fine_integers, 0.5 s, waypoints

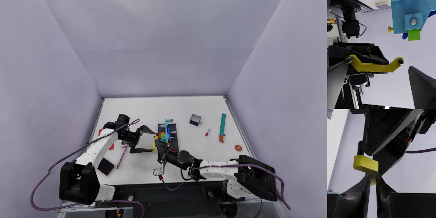R 235 70 212, 48 87 -7, -12 15 98, 10. L 241 100 207, -6 -79 -61, 96 -20 17, 94. Camera -55 41 878, 62 -2 -79, -4 -100 0
23471,7042,21229,3257,19914,17637,1024,24086,9979,20719,18752,13974,-7604,9365

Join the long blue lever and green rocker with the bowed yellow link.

23394,6946,21357,3289,19890,17707,0,23826,10718,21927,18957,13694,-7605,9398
